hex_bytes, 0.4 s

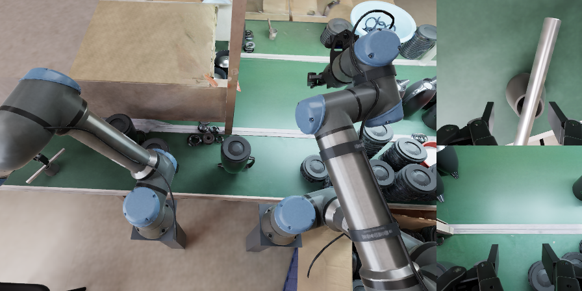R 339 622 541, 4 89 46, 100 -3 -3, 47. L -785 1041 454, 0 100 0, 92 0 -39, 58. Camera 1128, 1 89 46, 100 -1 0

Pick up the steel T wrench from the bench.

8008008008008008007727E38328118047FF85058B
